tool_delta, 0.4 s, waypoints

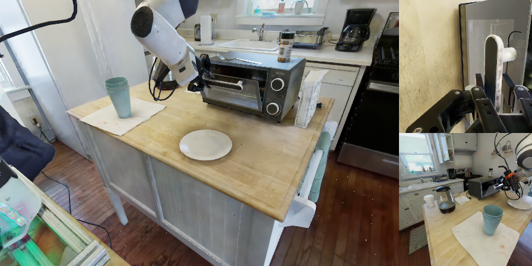R 24 245 744, 47 64 61, 40 -77 49, 29. Camera 404, -2 53 85, 100 4 0

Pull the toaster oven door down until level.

R505426482498500498499
